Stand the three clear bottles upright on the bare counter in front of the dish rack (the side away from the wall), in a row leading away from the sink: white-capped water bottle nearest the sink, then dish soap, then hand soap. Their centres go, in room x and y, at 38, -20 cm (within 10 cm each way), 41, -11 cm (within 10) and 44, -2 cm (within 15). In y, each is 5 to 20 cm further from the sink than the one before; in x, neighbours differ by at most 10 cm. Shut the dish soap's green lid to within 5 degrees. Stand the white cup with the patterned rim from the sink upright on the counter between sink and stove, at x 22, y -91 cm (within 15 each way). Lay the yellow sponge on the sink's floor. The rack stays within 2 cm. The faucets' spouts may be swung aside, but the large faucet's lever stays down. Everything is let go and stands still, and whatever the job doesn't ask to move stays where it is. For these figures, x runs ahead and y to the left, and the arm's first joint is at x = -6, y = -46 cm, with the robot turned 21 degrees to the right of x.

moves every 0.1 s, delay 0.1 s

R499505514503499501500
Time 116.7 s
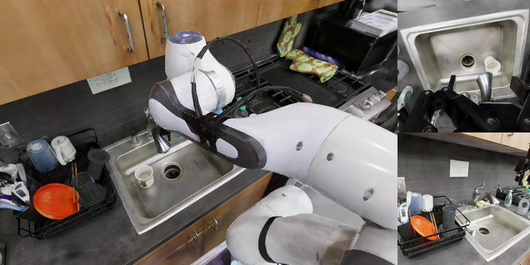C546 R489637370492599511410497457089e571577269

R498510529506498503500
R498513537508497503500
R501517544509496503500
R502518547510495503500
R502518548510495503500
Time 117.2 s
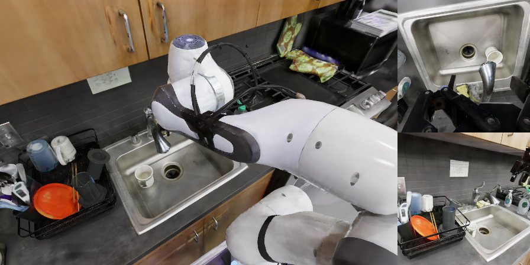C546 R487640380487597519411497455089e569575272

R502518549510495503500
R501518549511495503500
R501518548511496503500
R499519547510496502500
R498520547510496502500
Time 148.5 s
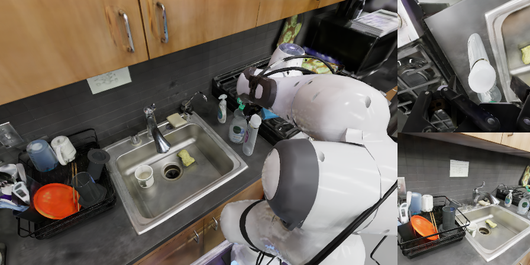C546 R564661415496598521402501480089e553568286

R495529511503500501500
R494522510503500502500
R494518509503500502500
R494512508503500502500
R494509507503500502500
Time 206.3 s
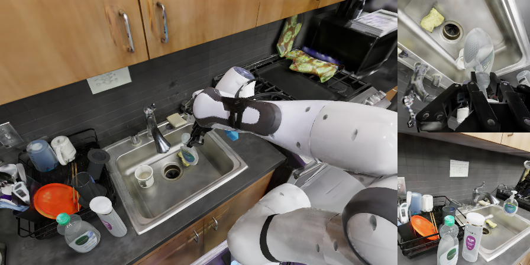C546 R493662383455589504497503400028e577575279

R479498446498493499490
R479498447497493500490
R479499447497493500490
R478499447497493500490
R477499447497493500490
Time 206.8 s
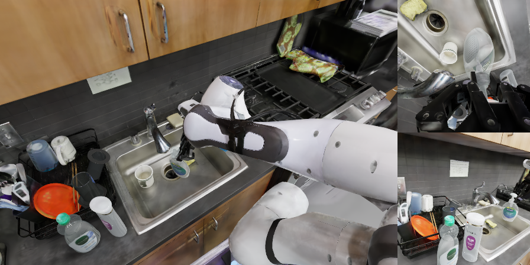C546 R484661367456590500508503400028e584580274

R477499447497494500490
R476500448496494500490
R477500449496494500490
R477501449496494500490
R477501450497494499490e509506500
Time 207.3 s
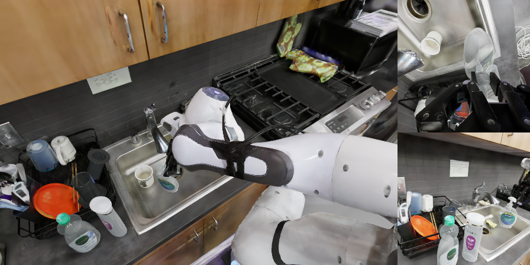C546 R474661351457590496517503402028e589583273

R477501451497494499490e507504501
R477502452497494499490
R476502453497494499490
R476501454497495499490
R474501455498495499490
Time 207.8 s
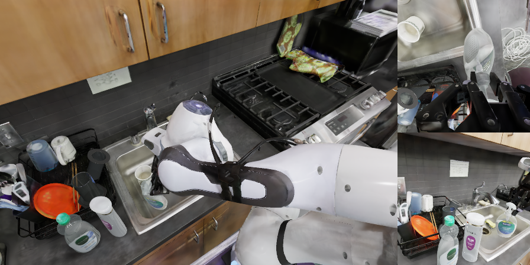C546 R466662334459591491527503404028e591583275

R472501456498495500490
R470500457498495499490
R469500457497495499490
R468500458497495499490
R467500458497495499490
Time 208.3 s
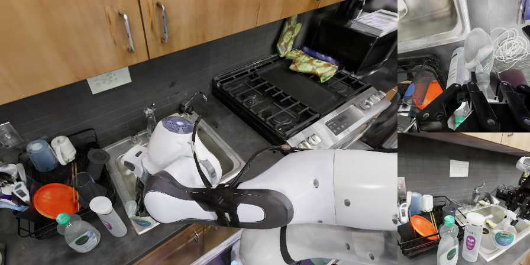C546 R457663318461591488536503407028e590581279

R465501459497496498490
R463502460497497498490
R461503461496498498490
R458504463496499499490
R456505465496501499490
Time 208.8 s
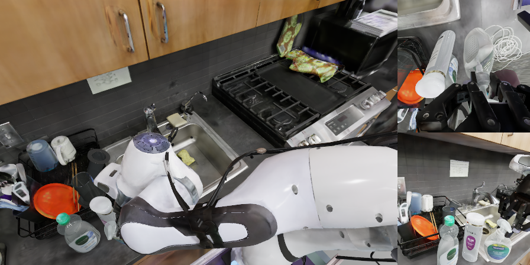C546 R446663304462592486542504409028e582575284

R455506467496502499490
R453507470496503499490
R451508472496505499490
R450508475496506500490
R449509481496508500490
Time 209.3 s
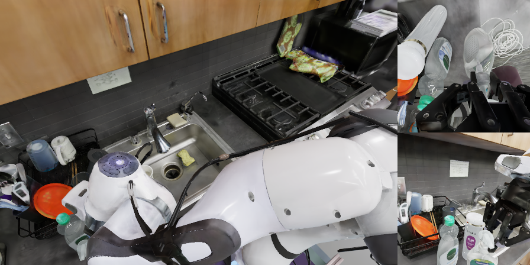C546 R431665293461591486541503409028e567570287

R447510487497509499490
R447510491497510499490
R445511494497511500490
R444511495497512500490
R445512496497512500490
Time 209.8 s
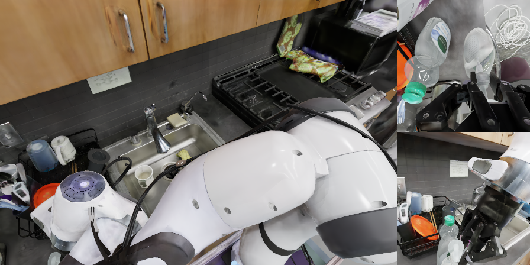C546 R414668287458590489531503405028e549567291

R445512496496513500490
R444511496496513501490
R444511497496513501490
R446514498495513501490
R450517500495513501490
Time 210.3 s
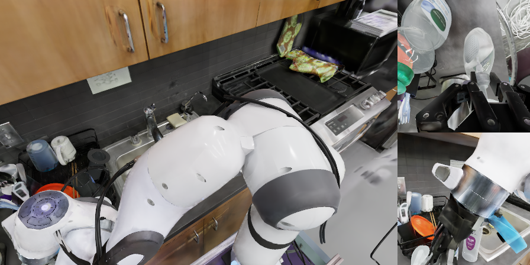C546 R397671284455589496517504402028e531568300

R456518502495512501490
R466516503496510500490
R475517504497509500490
R482516505498508499490
R487515506499507499490
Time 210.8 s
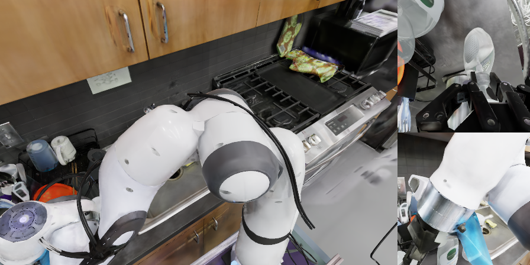C546 R384677284453588498506501400028e516573310

R490513507499506499490
R492511508500505500490
R493511508500504500490
R494511509500504500490
R495511509500504500490
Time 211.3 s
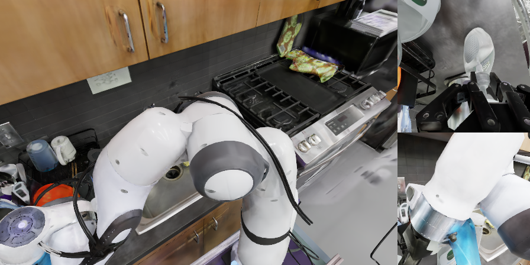C546 R382681284453588499502499400028e512575312

R495511509500505500490
R496508508501504499490
R496506506501503499490
R497503506
R497503506
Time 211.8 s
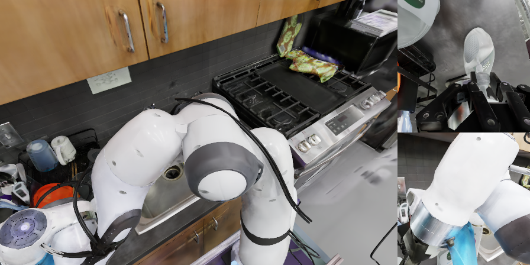C546 R381683285453588499500499400028e510576312

R498503507
R498503508
R499503507
R499503505
R501503503
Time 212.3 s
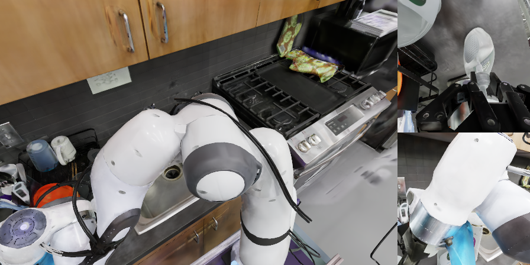C546 R380683286452588500499499400028e510576312

R502503502
R502503501
R502503501
R502503501
R502503501
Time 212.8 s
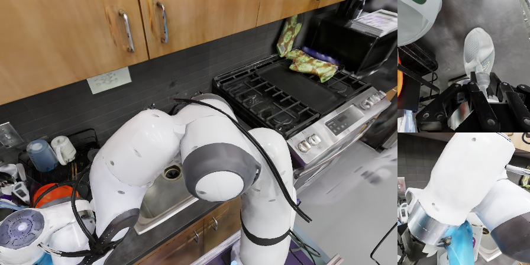C546 R380683286453588501498500400028e510576312

R502503501
R502503501
R502503501
R502503501
R503502501500500500528
R503502501500500500528
R504501501500500500528
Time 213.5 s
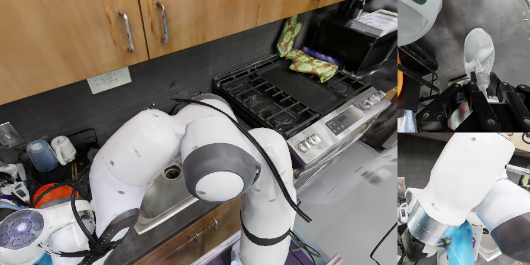C546 R380684287453588501498500400032e510576312

R503498499499500500520
R513477497499500501510
R524458496
R536441502500502501500
R545431511502504501500
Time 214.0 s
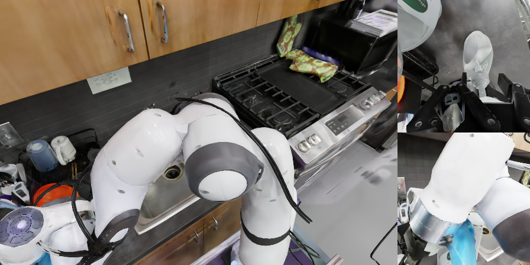C546 R383682286455589500496498400056e513575311

R548431526503509500489
R548435538504514500489
R543448543503515500484
R538459544503515500493
R534468542502513500494
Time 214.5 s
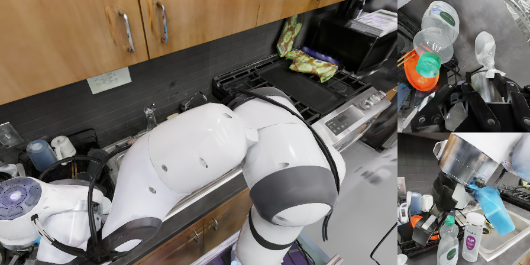C546 R395660296458590507481499402040e534567300

R532478542501513500500
R532484541500513500500
R532488540499513500500
R533492540499513500500
R533494540499513501500
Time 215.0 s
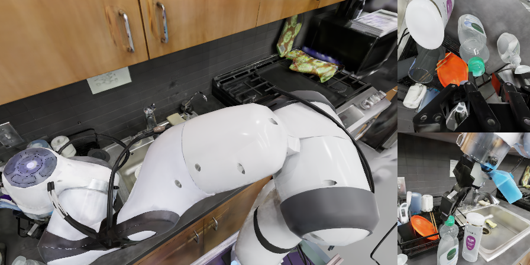C546 R406654312463592514464500407037e544566295

R533495539500513501500
R533496539500513501500
R532496538499513501500
R532496538499513501500
R531497538499513501500
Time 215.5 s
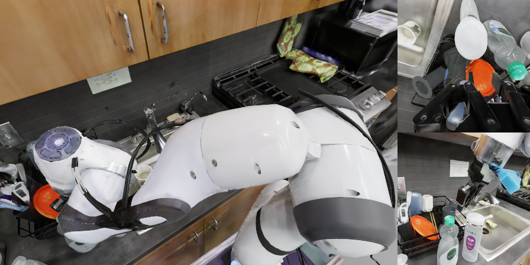C546 R416655327468593519449500414037e550567292

R531498538500513501500
R530498538500513501500
R529500538500512501500
R528501539500512502500
R527502539500511502500
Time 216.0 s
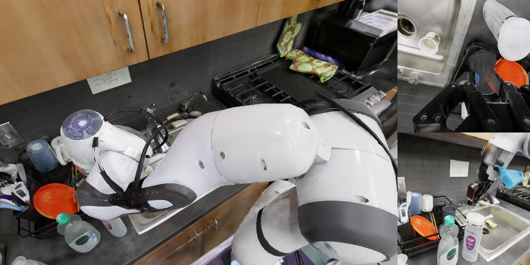C546 R427657343474594523436501423037e552567290

R526505539501511502500
R525506539501510502500
R523507540502509503500
R521509541503508504500
R519510543504507504500
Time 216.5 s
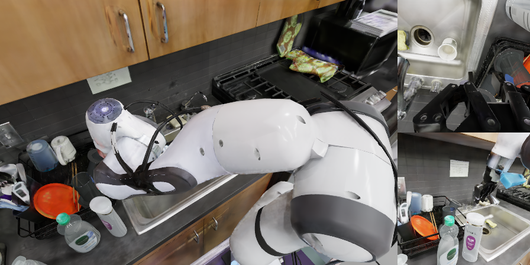C546 R437661358479595524426501433037e552567290

R517512543504506504500
R515514544504506504500
R513515545504505504500
R512515545504505504500
R516513544504504504500
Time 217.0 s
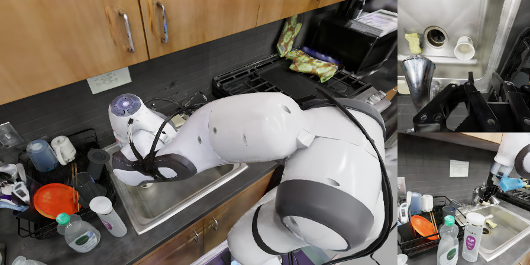C546 R445667373482595527420501441037e550566293

R519511543504503505500
R520508540504502504500
R526503536504500504500
R530498534504498503500
R529495529504497503500
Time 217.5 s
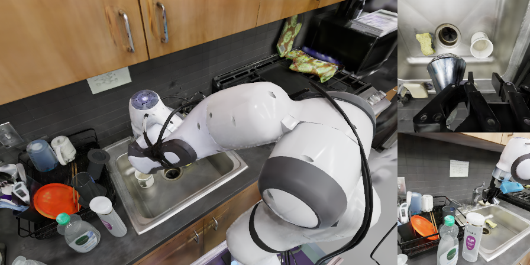C546 R454673386483594528416500446037e547566297

R533495530504497503500
R537494532504498504500
R535493530504498504500
R535492533505498504500
R534491536505498504500
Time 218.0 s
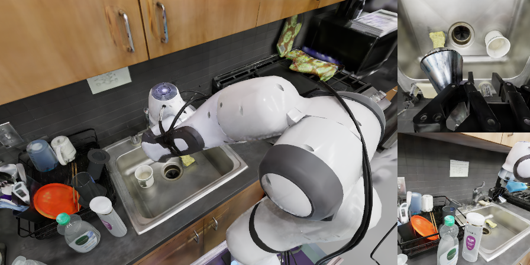C546 R466674396483595527416500446037e549566299

R529491533505498504500
R528491537505498504500
R527491541505498503500
R522491539505498503500
R519491539504498503500
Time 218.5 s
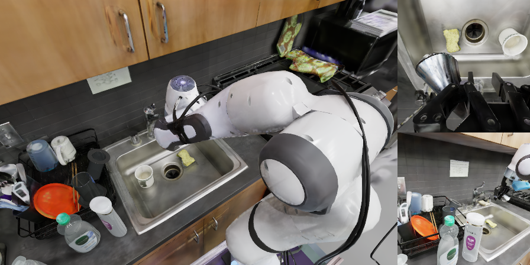C546 R477674406482594528416500446037e551566301

R516492538504498503500
R499497522504498503500
R484503506504499503500
R474506495504499503500
R466509486504499503500
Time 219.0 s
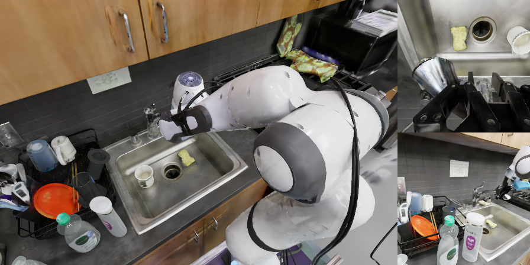C546 R480675411482595527416500445037e549566304

R463510481504500503500
R464511479504501502500
R464512478503501502500
R464513478503501502500
R465513480503501503500
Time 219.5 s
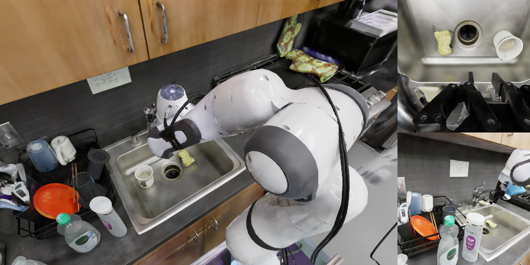C546 R468681401483595526416500445037e545566306

R466518482503500503500
R467522485503500503500
R468525487503500503500
R471531494502500503500
R473535500502500503500
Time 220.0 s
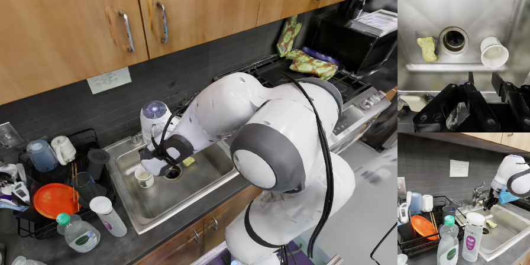C546 R457690391485595526416502445037e539566311

R474535506501500504500
R477524508501500504500
R479521511500499505500
R480516512500499505500
R482514512500499505500
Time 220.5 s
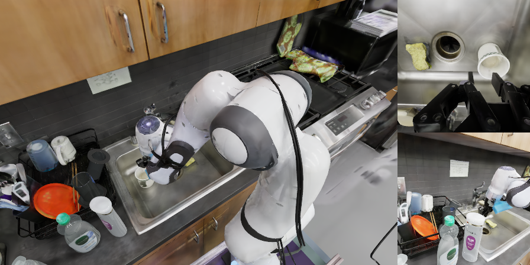C546 R453704391487596526416503445037e532569322

R484513512501499505500
R485507510501499505500
R485505509501499505500
R485503507501499505500
R485502507501499506500
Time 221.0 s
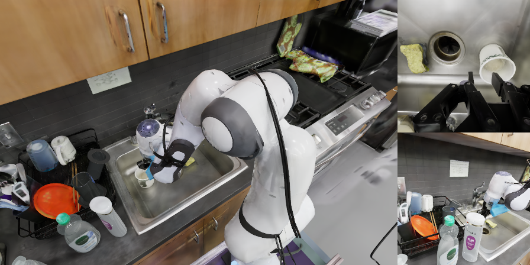C546 R452710393488596525416504445037e529572329

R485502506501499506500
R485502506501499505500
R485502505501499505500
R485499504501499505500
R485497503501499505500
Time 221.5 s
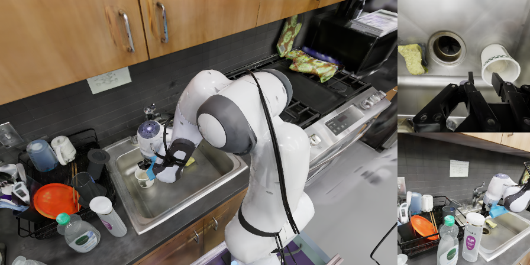C546 R452713395488596525416504445037e527574332

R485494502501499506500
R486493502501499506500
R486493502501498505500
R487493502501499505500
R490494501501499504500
